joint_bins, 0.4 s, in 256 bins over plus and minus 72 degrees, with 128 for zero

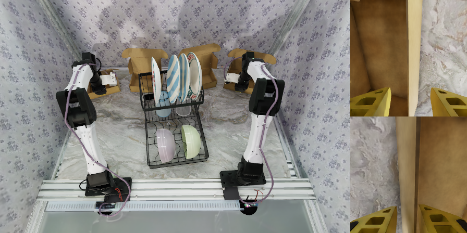R joints -11 135 114 -54 3 -80, 507 -408 38, 23 -10 -97, 91 -34 25, 19. L joints 7 134 120 -57 -2 83, 523 391 76, 29 9 -95, -92 -26 -30, 36. Camera -141 9 852, 50 -3 -86, -6 -100 -1

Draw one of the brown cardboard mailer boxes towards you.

128 128 128 128 128 128 51 128 128 128 128 128 128 98
